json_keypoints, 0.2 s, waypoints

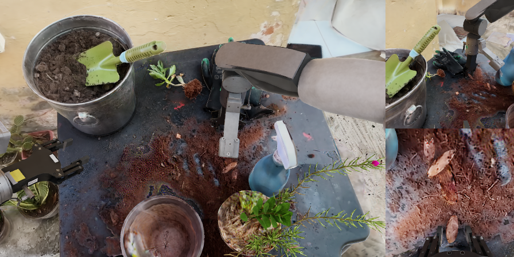R 504 -153 13, 0 0 -100, 42 91 0, 37. L 454 206 204, 41 -78 -48, -89 -46 0, 48. Camera 123 54 860, 43 -13 -89, -28 -96 0
{"right": {"points": [503.1, -153.4, 132.7, 491.5, -179.3, 12.6, 515.6, -127.6, 12.7]}, "left": {"points": [405.6, 299.6, 261.5, 424.0, 190.3, 204.3, 484.4, 221.6, 204.4]}}

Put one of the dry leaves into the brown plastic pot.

{"right": {"points": [506.5, -151.8, 132.8, 493.4, -178.8, 13.1, 517.9, -127.3, 12.5]}, "left": {"points": [405.8, 299.6, 261.7, 423.9, 190.2, 204.5, 484.5, 221.5, 204.5]}}
